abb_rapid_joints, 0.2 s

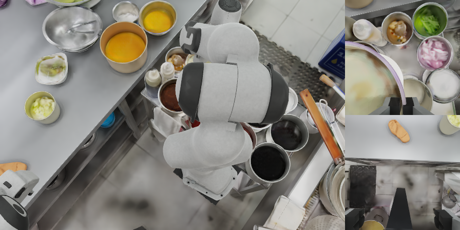R joints 1 -39 0 -159 -1 120 44, -326 -233 357, 0 1 -100, -4 100 1, 78. L joints -47 -6 -13 -154 2 144 -7, -202 567 217, 0 -9 -100, 17 98 -9, 3. Camera 31 27 1306, -18 23 -96, 78 62 0
T_ROB_R: MoveAbsJ [1.0,-38.9,-0.2,-159.4,-1.0,120.1,44.2], vmax, fine, tool0;
T_ROB_R: g_MoveTo 78.0;
T_ROB_L: MoveAbsJ [-46.7,-5.9,-13.4,-154.0,1.8,143.5,-6.8], vmax, fine, tool0;
T_ROB_L: g_MoveTo 3.0;

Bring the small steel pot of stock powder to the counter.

T_ROB_L: MoveAbsJ [-44.0,-12.6,-9.5,-159.4,2.0,143.7,0.2], vmax, fine, tool0;
T_ROB_L: g_MoveTo 0.0;
